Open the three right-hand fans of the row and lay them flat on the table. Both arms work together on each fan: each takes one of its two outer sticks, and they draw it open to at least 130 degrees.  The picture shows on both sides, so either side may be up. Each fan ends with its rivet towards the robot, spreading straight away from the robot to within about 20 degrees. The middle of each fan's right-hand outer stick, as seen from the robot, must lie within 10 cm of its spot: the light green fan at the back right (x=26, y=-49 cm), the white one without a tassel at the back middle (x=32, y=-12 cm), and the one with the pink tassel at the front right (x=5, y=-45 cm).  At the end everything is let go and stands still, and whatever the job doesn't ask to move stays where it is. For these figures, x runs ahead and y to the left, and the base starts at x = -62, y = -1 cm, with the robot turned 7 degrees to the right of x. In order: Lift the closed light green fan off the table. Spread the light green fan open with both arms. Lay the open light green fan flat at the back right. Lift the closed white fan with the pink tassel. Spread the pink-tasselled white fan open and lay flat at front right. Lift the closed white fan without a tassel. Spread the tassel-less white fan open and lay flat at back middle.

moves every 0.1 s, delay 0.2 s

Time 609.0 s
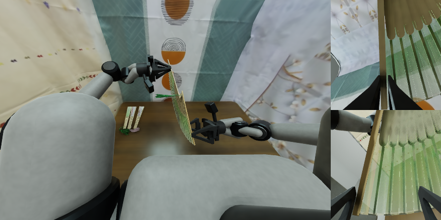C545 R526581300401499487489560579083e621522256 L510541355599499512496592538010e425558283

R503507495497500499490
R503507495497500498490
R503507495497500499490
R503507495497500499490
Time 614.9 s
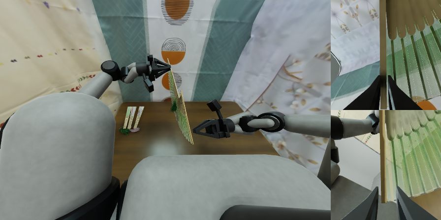C545 R531577297402503483492580560023e620515250 L510540356599499513496592539010e425558283

R499497500
R499498499
R499498499
hold
hold
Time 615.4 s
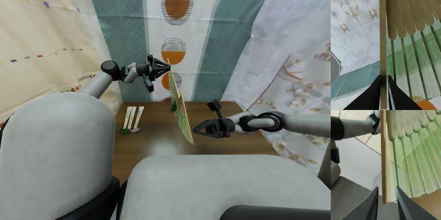C545 R531577297402503483492580559023e620515250 L510540356599499513496592539010e425558283

hold
R496498500
R493498500
R492498499
R493499499501500500500
R494499499
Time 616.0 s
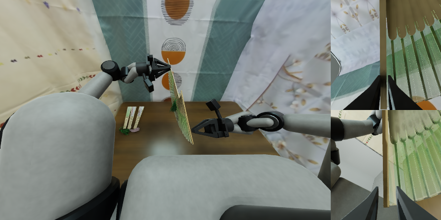C545 R529576297402503483492580559023e620515251 L510540356599499513496592539010e425558283

R494499499
R495499499
R495499499
R496499499
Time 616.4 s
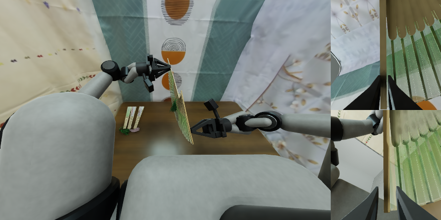C545 R527576297402503482492580560023e620516252 L510540356599499513496592539010e425558283

R498499500
hold
R499500500500500501477
R499500500500500501477
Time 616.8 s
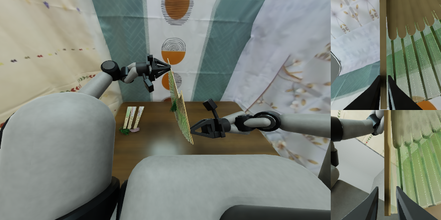C545 R526576296402503482492580560023e620516252 L510540356599499513496592539010e425558283

R500500500500501500489
R500499500500501500491
R500500500500500500491
R500500500500500500491
